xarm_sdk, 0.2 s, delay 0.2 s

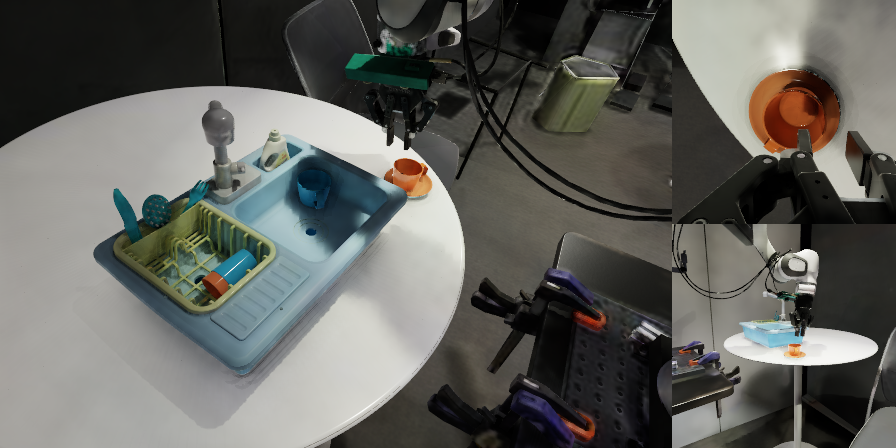R 537 -248 97, -15 0 -99, 99 1 -15, 28. Camera 338 432 524, 30 -66 -69, -87 -49 9
arm.set_servo_cartesian([536.8, -248.4, 96.6, -171.1, -0.2, 90.7])
arm.set_gripper_position(280)

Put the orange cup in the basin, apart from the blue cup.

arm.set_servo_cartesian([537.3, -246.2, 73.5, -171.5, -0.4, 93.6])
arm.set_gripper_position(281)
